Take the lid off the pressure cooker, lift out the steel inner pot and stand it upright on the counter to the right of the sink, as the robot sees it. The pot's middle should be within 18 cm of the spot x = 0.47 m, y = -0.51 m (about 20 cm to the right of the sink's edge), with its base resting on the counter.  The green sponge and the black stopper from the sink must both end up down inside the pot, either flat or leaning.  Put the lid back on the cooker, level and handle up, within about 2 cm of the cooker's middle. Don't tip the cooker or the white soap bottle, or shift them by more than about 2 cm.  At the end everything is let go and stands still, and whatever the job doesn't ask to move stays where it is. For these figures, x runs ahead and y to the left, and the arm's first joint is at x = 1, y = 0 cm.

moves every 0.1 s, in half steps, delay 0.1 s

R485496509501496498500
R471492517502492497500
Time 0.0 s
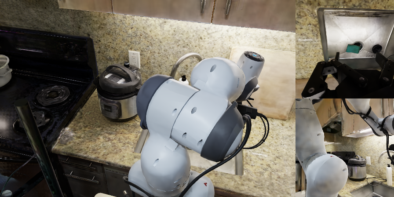C539 R582686443495599516404491525084e519584339

R443486536504482493500
R421478548506476490500
R395470565511468486500
R376464572513462482500
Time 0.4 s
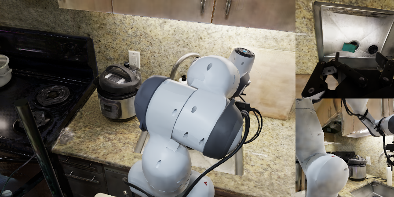C539 R574684449496599516401493516084e519584339

R364460577514458481500
R362458577515456479500
R364460577515456479500
R367460576515456479500
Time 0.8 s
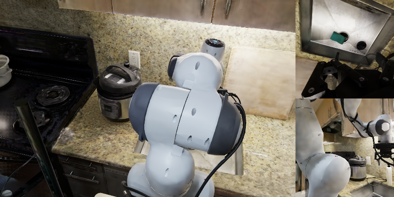C539 R549678464500597523401502490084e517584338

R368462579517456480500
R370458582517456480500
R371458588517456480500
R373460593517454480500
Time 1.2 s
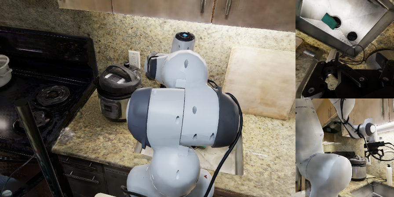C539 R530674474502595530405511471084e517584339

R374464599517454480500
R372466602516452482500
R371468604516452482491
R369468607518452483491
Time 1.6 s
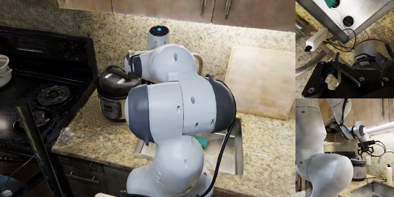C539 R508668486502592539415522452083e516583345

R368468609519452484492
R365468610520452486500
R370468606519454488500
R376470603519456488500
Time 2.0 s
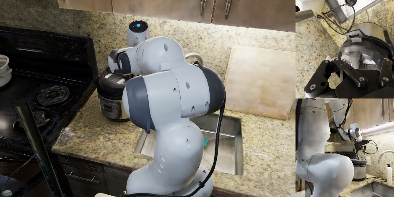C539 R486663499497588548430532436073e514583355

R395474591518462490495
R411478581515466491495
R435484564512474491494
R455486550510480492500
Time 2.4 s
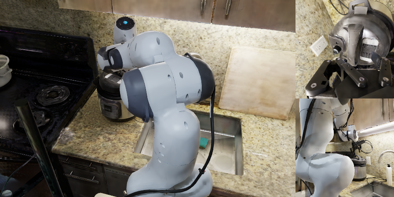C539 R470659510490584554444540428068e511584365

R476490535508486495500
R490492524505492496500
R497494517504494498500
R497496512504496498500
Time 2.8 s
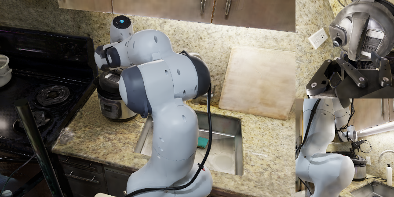C539 R466658514488583555448542426066e510585369

R498496511
R498496511
R499498509
R500498507
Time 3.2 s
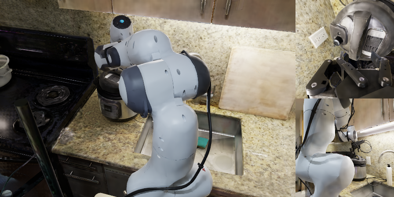C539 R465658515488582556449543425066e510585369

R501500505
hold
hold
hold
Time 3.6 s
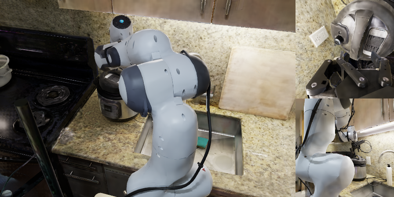C539 R465658515488582556450544425066e510585370

hold
R503510507498502499500
R504522516498504496500
R504534524496506495500
R501544529495508497500
R497544531496508500488
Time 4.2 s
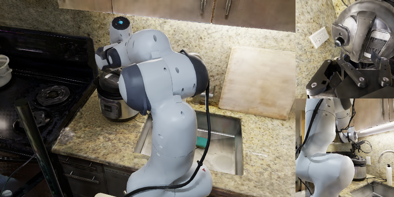C539 R466661517490583556451545425066e510586373

R497540531497506501488
R496528526499506502489
R497520520499506502500
R498510511501506503500
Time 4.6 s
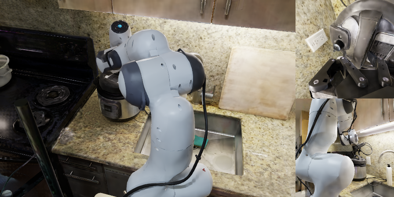C539 R465667521492584554451544425053e509587378

R500502504501506503500
R501498503501506503500
R502498501501506503500
hold
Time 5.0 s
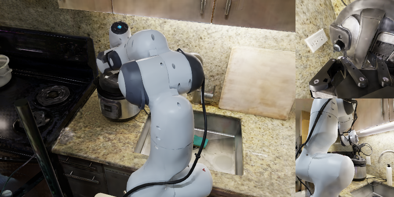C539 R465668522492583555451544425052e509588380

hold
hold
hold
hold
